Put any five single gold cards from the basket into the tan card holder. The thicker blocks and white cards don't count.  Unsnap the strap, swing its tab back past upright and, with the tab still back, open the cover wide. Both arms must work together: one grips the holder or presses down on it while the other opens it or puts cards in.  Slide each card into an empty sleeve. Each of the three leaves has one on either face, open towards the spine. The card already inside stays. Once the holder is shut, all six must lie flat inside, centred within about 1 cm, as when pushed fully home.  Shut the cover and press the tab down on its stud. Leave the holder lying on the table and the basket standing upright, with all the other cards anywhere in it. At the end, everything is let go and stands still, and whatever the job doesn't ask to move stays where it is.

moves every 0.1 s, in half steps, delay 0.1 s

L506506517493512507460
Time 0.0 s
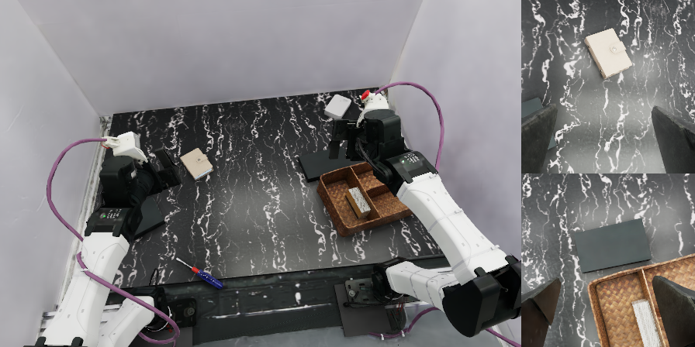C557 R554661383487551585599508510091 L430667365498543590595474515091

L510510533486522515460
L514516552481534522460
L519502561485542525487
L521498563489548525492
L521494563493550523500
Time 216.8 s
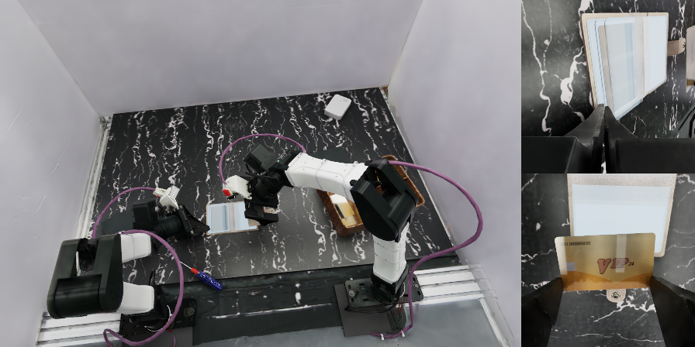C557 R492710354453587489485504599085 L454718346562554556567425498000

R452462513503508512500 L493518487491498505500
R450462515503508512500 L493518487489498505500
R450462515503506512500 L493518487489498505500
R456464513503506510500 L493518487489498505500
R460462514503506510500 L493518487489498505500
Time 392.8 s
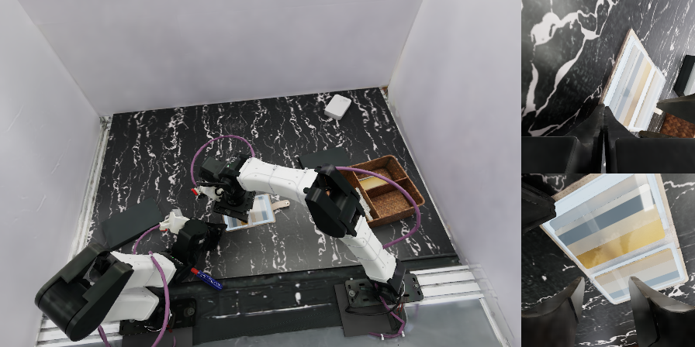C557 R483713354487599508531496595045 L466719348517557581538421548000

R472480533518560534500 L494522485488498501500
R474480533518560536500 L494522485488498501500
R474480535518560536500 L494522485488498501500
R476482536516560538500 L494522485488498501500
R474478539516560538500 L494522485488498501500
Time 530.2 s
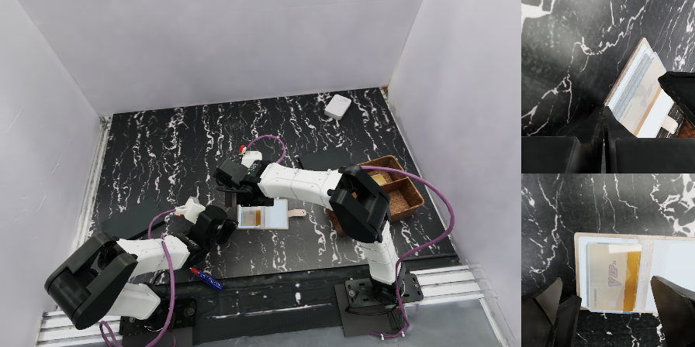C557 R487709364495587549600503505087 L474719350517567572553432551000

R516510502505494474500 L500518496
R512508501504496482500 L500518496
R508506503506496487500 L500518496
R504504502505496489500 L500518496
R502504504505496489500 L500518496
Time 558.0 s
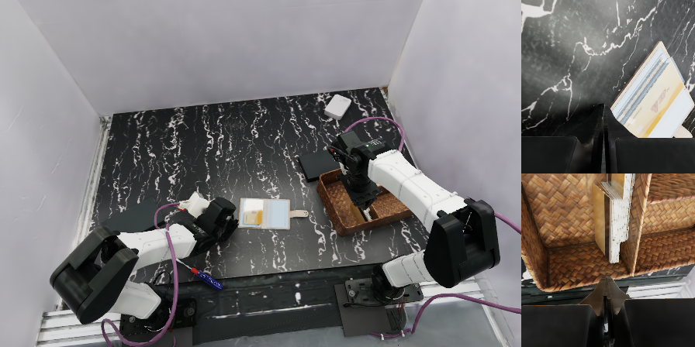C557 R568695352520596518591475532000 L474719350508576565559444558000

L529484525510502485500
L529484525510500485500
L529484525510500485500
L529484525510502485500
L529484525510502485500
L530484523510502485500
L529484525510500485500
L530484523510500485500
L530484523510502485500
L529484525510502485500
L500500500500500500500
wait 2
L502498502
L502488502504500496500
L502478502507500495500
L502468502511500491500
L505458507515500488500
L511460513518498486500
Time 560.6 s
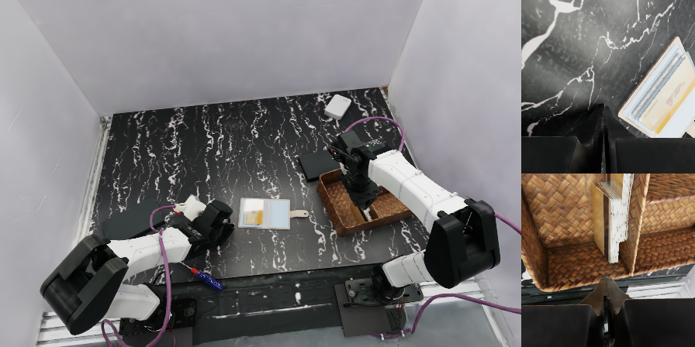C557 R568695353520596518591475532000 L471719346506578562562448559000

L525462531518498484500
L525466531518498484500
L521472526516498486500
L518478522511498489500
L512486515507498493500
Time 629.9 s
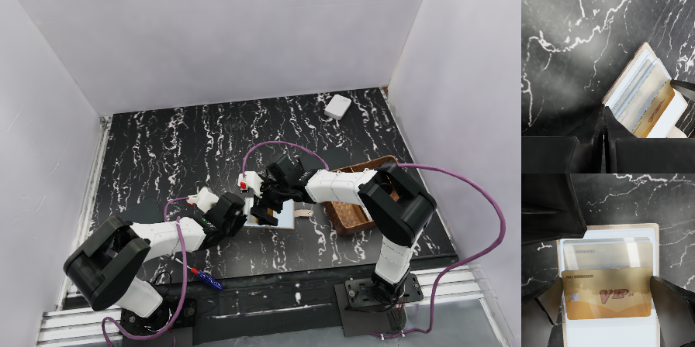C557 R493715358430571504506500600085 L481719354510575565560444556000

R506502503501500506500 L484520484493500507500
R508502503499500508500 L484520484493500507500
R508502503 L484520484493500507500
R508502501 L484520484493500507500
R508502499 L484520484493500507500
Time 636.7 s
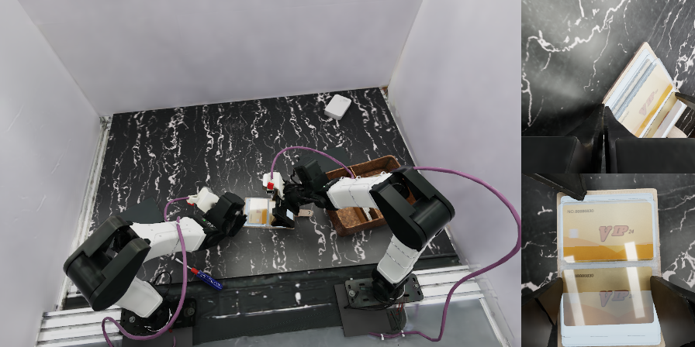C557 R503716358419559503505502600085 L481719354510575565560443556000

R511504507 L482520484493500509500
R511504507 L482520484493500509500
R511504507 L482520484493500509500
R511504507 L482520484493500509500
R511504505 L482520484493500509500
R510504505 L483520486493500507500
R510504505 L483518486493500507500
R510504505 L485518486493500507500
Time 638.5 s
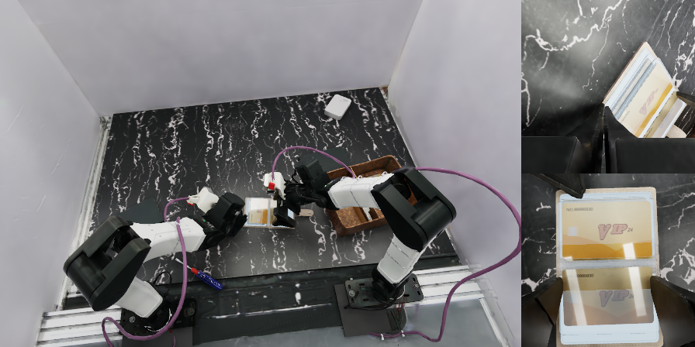C557 R504716358419559503504501600085 L481719354511575565560443556000

R502504500 L483518486493500509500
L483518486493500507500
L483518486493500507500
L483516486493500507500
L485516486493500507500
L485518486491500507500
L485516486493500507500
R502502500500502500514 L483516486493500507500
R502502500500502500506 L485516486493500509500
R502502500500500500505 L483516486493500507500
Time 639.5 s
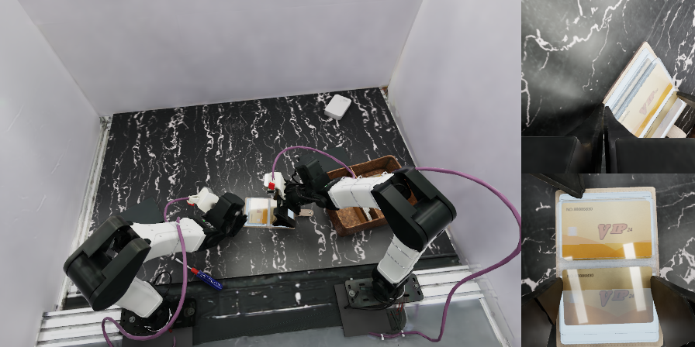C557 R505716359420560505506500600087 L481719354511575565560443556000

R494502495 L483516486493500507500
R487498489502488504500 L483518486493500509500
R485498488504488504500 L483518486491500509500
R485498488504488504500 L483516486491500509500
R487498491504488504500 L483516486491500509500
R489498493504490504500 L485516486493500509500
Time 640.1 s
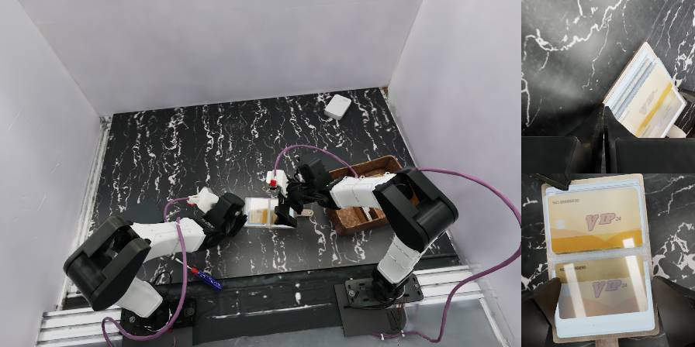C557 R506716360421561507511502599090 L481719354511575565560442556000

R490500495502492504500 L485516486493500507500
R490500495500494502500 L483516486493500509500
R492500495 L483516486491500509500
R492500495 L483516486491500509500
R494500495 L483516486493500509500
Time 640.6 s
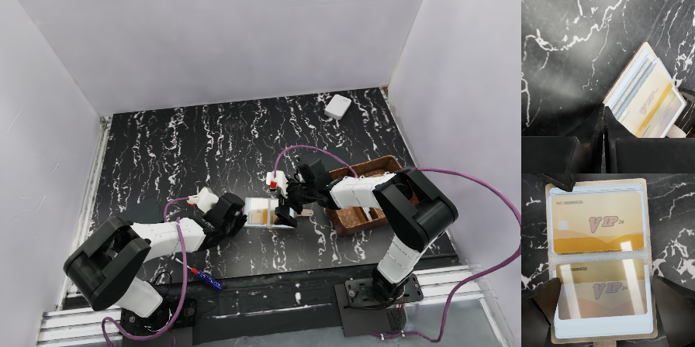C557 R506716360420560506507500600090 L481719354511575565560442556000

R494502495 L485516486493500509500
R494500497 L483516486493500509500
R494500497 L483516486493500509500
R496500498 L483516486493500509500
L483516486493500509500
L483516486491500509500
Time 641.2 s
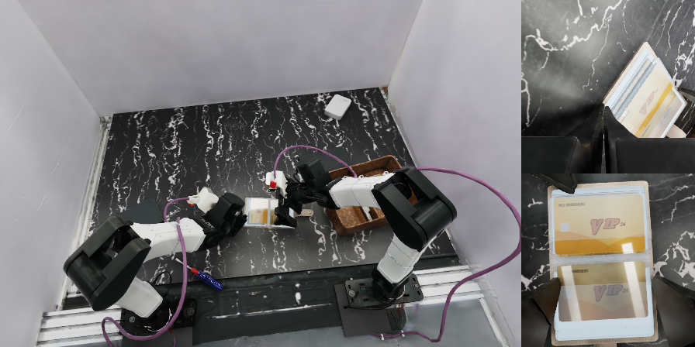C557 R505716359420559505507500600090 L481719354511575565560442556000

L483516486493500509500
R498486498 L483516486493500507500
R500470498 L483516486493500507500
R502454500 L483516486493500509500
R502440498 L485516486491500509500
R500442500 L483516486493500509500
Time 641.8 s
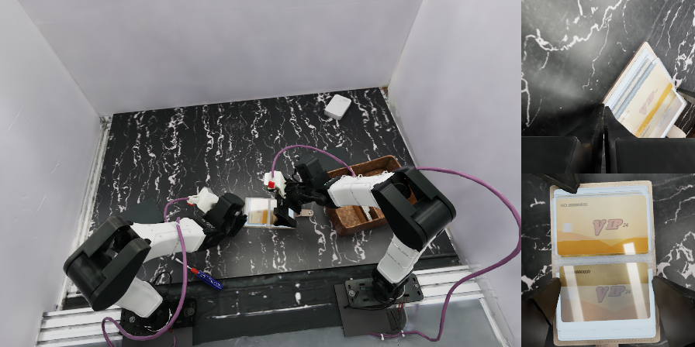C557 R505716359421562504506502600090 L481719354512575565560442556000

R496444504503502506500 L483516486493500509500
R493456507496512502469 L483516486493500509500
R488460517492522495469 L483516486493500509500
R485462523487532491477 L483516486493500509500
R485464525485538486500 L483516486493500509500
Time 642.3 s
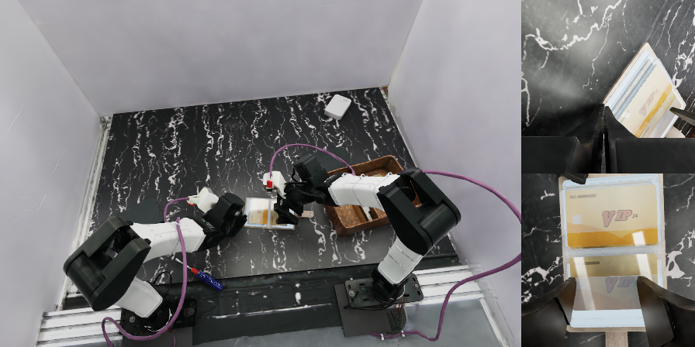C557 R507715356427568502511509599059 L481719354512575565560442556000

R489472525484544484500 L483516486493500509500
R493480523482546482500 L483516486493500509500
R496482522482550480500 L483516486493500509500
R497482524484550480500 L483516486493500509500
R497478524488552481500 L483516486493500509500
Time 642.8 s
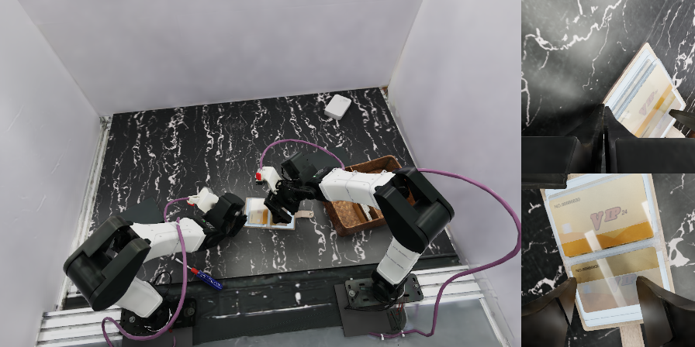C557 R506715356439579507531516594059 L481719354512575565560442556000

R498480522488554481500 L483516486493500509500
R500480520490556481500 L483516486493500509500
R502480518492556479500 L483516486493500509500
R504480519494558479500 L483516488493500509500
R504478519496558479500 L483516488493500509500
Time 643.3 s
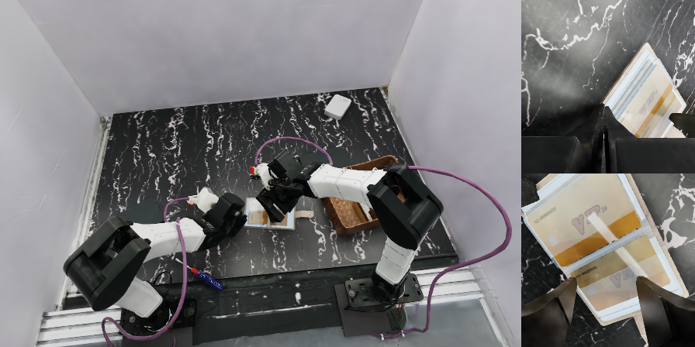C557 R507716357459590514559514580059 L481719354512575565560443556000

R504476521500560480500 L483516486493500509500
R504474521504560480500 L483516488493500509500
R502470522510560483500 L483516488493500509500
R501468524514560483500 L483516488493500509500
R501464528518560484500 L483516488493500509500
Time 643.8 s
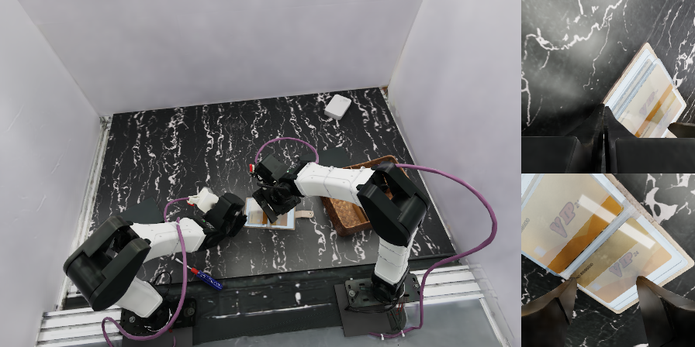C557 R508717356478596520578505562059 L481719354512575565560443556000

R501464530520560484500 L485516488493500509500
R501462530526560485500 L485516488493500509500
R503460528528560487500 L485516488493500507500
R503458528534558488500 L485516488493500507500
R502456532538556488500 L485516488493500507500
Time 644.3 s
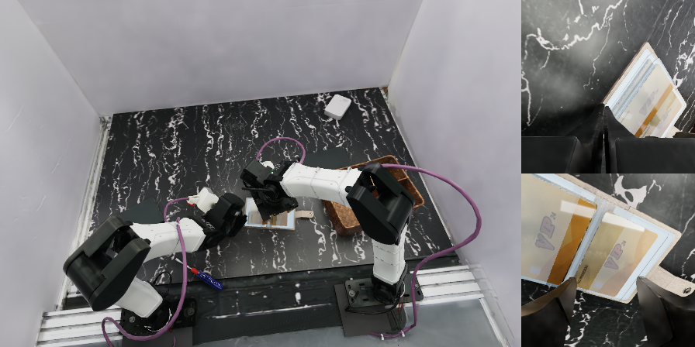C557 R508715356500595531591487539059 L481719354512575565560443556000

R502452534541556490500 L485516488493500507500
R502450536545554491500 L485516488493500509500
R504462535537542496500 L485516486493500509500
R504472533530530501500 L485516488493500507500
R505484529522522504500 L485516488493500507500
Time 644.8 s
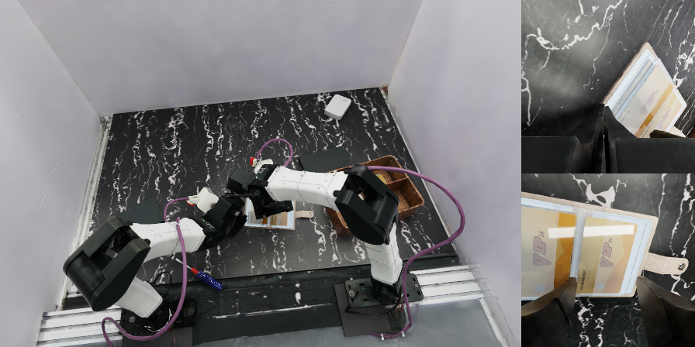C557 R509712358520588544595472514059 L481719354512575565560443556000

R503488528517516508500 L485516488493500509500
R501496524515512508500 L485516488493500507500
R502496522513510507500 L485516488493500507500
R499494524513510507500 L485516488493500507500
R497490524515510508500 L485516488493500507500
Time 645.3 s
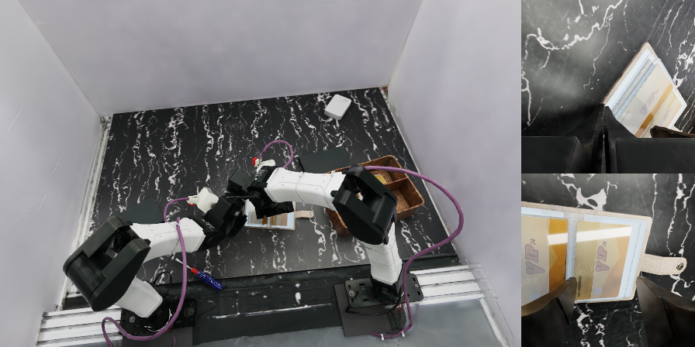C557 R509713358521587545595471511059 L481719354512575565560443556000

R497488524515510508500 L485516488493500507500
R497488524513510507500 L485516488493500509500
R497488524513508507500 L485516486493500507500
R498490520511508507500 L485516486493500507500
R498490516509506507500 L485516488493500509500
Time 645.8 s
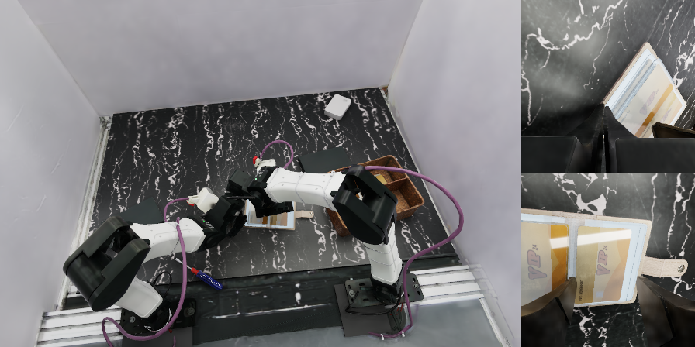C557 R509713359521585548596472508059 L481719354512575565560443556000

R499490512506504505500 L485516488493500507500
R499490506 L485516488493500507500
R500490502 L485516488493500507500
R500490502 L485516488493500507500
R500490502 L485516488493500507500
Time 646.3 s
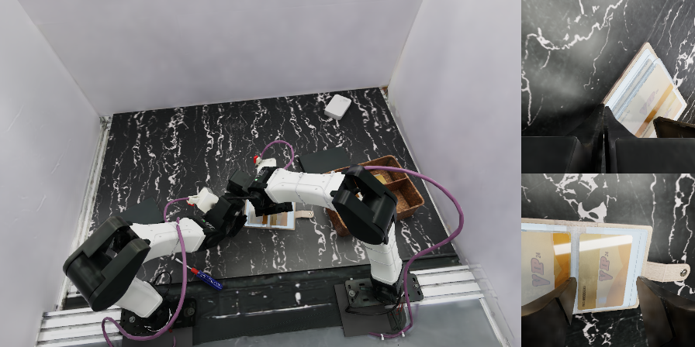C557 R509713361521584549596473506059 L481719354512575565560443556000

R500490502 L485516488493500507500
R500490502 L485516488493500507500
R500492500 L485516488493500507500
R500494500 L485516486493500507500
L487516487493500507500
L485516486493500509500
L485516488493500507500
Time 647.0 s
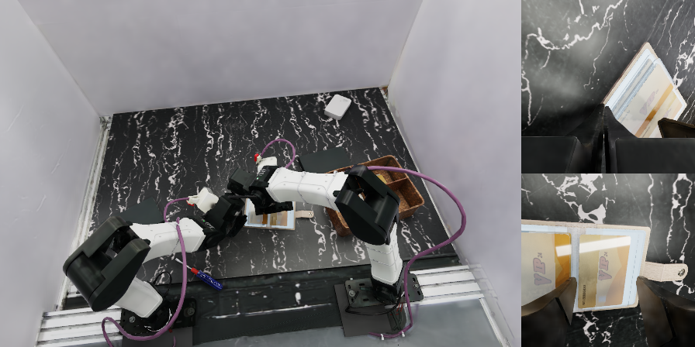C557 R509712361520584550596474505059 L481719354512575565560443556000

R500508498499500506500 L485516488493500507500
R498516498501500512500 L485516488493500507500
R498522498500500516500 L485516488493500507500
R494524499500498520500 L485516488493500507500
R486518500498498518500 L485516488493500507500
R482518500498498516500 L485516488493500507500
R480516498498496514500 L485516488493500507500
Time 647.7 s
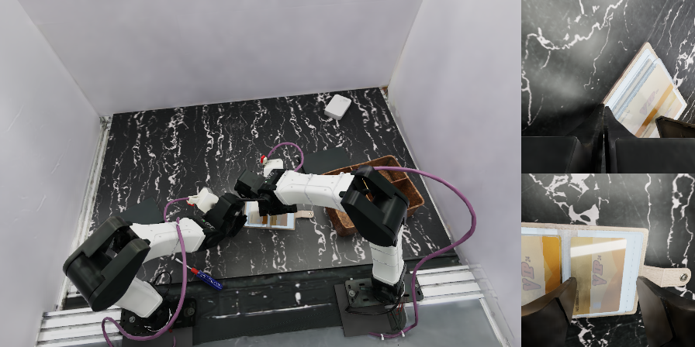C557 R510714361516585551598480503059 L481719354512575565560443556000

R485520494497496512500 L485516488493500507500
R491522493497496512500 L487516489493500507500
R489516495497498510500 L487516489493500507500
R488512497497498510500 L487516489493500507500
R488510497497498506500 L485516488493500507500
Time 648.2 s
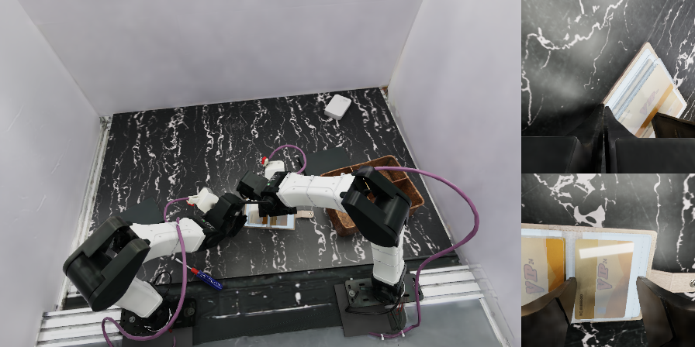C557 R510716361513585551598483504059 L481719354512575565560443556000

R490510495495498506500 L485516488493500507500
R490510495495498506500 L485516488493500507500
R492510495496498504500 L487516489493500507500
R492510495 L487516489493500507500
R496508496 L485516488493500507500
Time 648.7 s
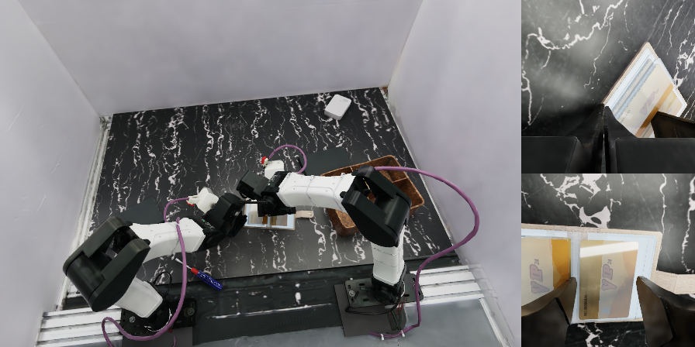C557 R509716361511585551599485504059 L481719354512575565560443556000

R498508496 L485516488493500507500
R498506498 L485516488493500507500
R500504498 L487516489493500507500
L487516489493500507500
L485516488493500507500
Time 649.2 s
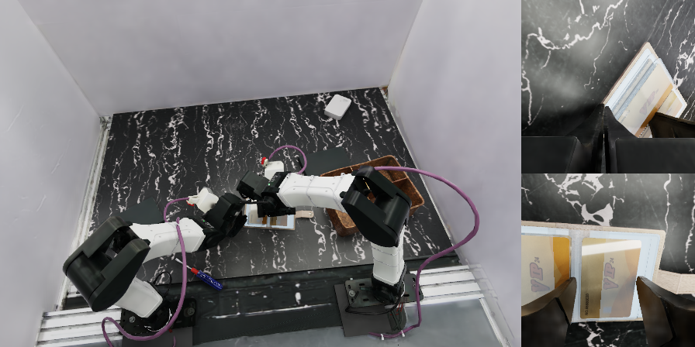C557 R509717361510586550599486505059 L481719354512575565560443556000

L485516488493500507500
L485516488493500507500
L487516489493500507500
L487516489493500507500
L485516488493500507500
R504504500 L485516488493500507500
R508504499 L485516488493500507500
R512504499 L487516489493500507500
R516502500 L487516489493500507500
R518498500 L485516488493500507500
R522498500 L485516488493500507500
R522498500 L485516488493500507500
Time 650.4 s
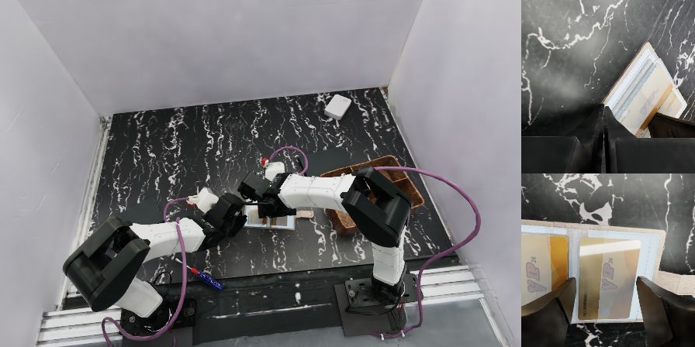C557 R509718360509586550599487505059 L481719354512575565560443556000

R520498500 L487516489493500507500
R520498500 L485516488493500507500
R520498500 L487516489493500507500
R520498500 L485516488493500507500
R520498500 L487516489493500507500
R520498500 L485516490493500507500
R518498498 L487516489493500507500
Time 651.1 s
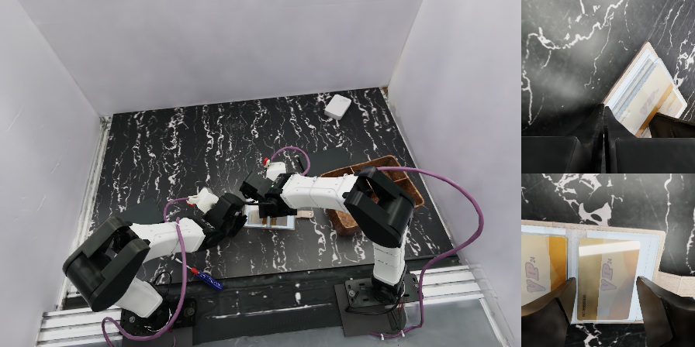C557 R510718361508586550599488505059 L481719353512575565560443556000

R514498498 L485516488493500507500
R510498497 L487516489493500507500
R508498497 L485516488493500507500
R508498499 L487516489493500507500
R506498499 L487516489493500507500
R504498500 L487516489493500507500
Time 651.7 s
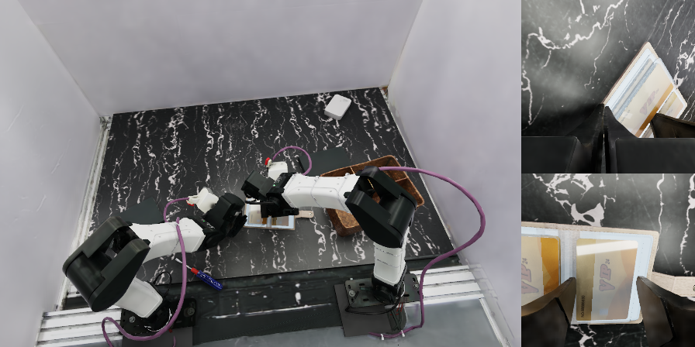C557 R511718361509586550599487505059 L481719353512575565560443556000

L485516490493500507500
L485516490493500507500
L485516490493500507500
L487516489493500507500
L487516489493500507500
L487516489493500507500
L487516489493500507500
R498494500502500514508 L487516489493500507500
R500490500503500528508 L487516489493500507500
R502490498502500540506 L485516490493500507500
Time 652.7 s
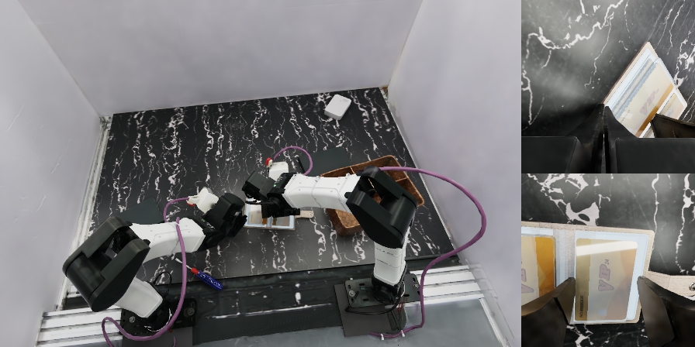C557 R513718360508586551599489504067 L481719353512575565560443556000

R492488499501498548500 L485516490493500507500
R490494501499498548500 L487516491493500507500
R490502501499496548500 L487516489493500507500
R490506501498494534500 L487516489493500507500
R488506499498494522500 L487516489493500507500
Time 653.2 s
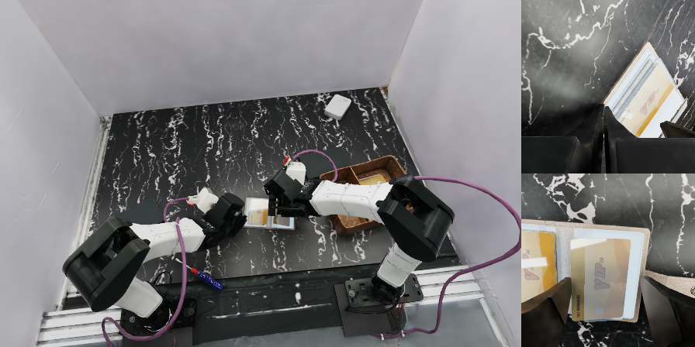C557 R514715360485583553599517502068 L481719353512575565560443556000

R488506501497494510500 L487516489493500507500
R488506499497494506500 L487516489493500507500
R488506499497494506500 L487516491493500507500
R488506499497494506500 L485516490493500507500
R490504499498494504500 L487516489493500507500
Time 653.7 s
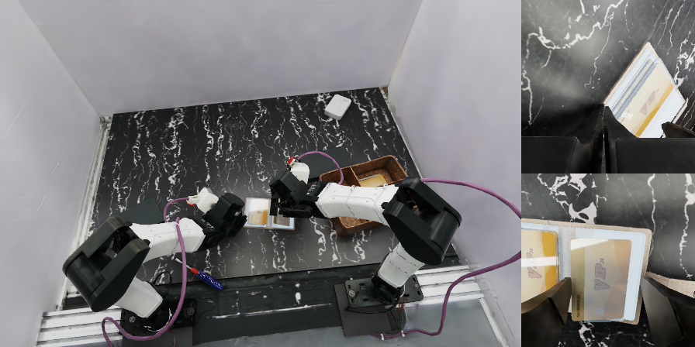C557 R514716360482583553598519503068 L481719353512575565560443556000

R490504499 L487516489493500507500
R490502499 L487516489493500507500
R492502499 L485516490493500507500
R492502499 L485516490493500507500
R492502501 L487516489493500507500
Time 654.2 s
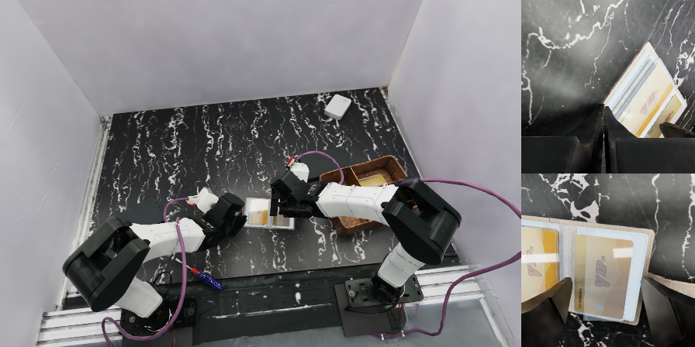C557 R514716360481584551598519505068 L481719353512575565560443556000

R494498503 L487516489493500507500
R492496503 L487516489493500507500
R494496503 L487516491493500507500
R494496503 L487516489493500507500
R494496503 L487516489493500507500
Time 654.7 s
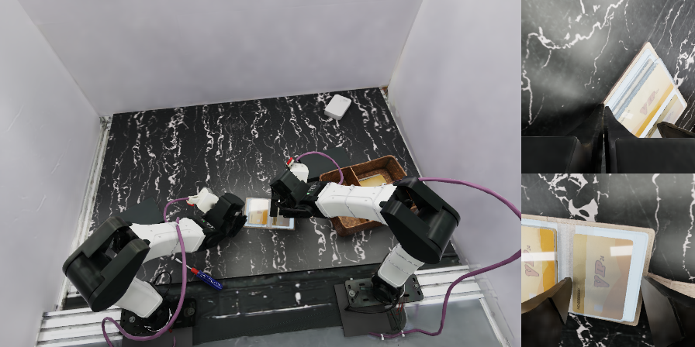C557 R514717360481584551598519505068 L481719353512575565560443556000

R487496505 L487516489493500507500
R481496504 L485516490493500507500
R477494506 L485516490493500507500
R473494507 L487516491493500507500
R469494509 L487516489493500507500
R463494508504502504500 L487516489493500507500
R465492508503502508500 L487516489493500507500
R465492508503502510500 L487516489493500507500
